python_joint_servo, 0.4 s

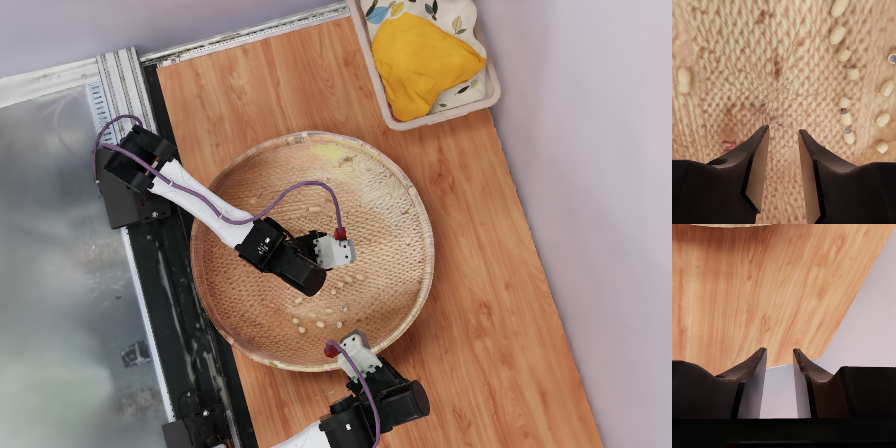R joints 6 92 90 -62 -12 -102, 389 -262 223, 39 26 -88, 84 29 46, 23. L joints -50 105 76 -38 -23 -39, 290 27 88, 51 -3 -86, -10 -99 -2, 26. Camera 282 -125 1493, 6 14 -99, 96 -28 2
right.servo_j([0.110, 1.604, 1.572, -1.086, -0.211, -1.779])
right.gripper.move(0.023)
left.servo_j([-0.879, 1.827, 1.332, -0.666, -0.394, -0.680])
left.gripper.move(0.026)

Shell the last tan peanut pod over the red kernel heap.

left.servo_j([-0.567, 1.618, 0.988, -0.319, -0.157, -0.199])
left.gripper.move(0.027)
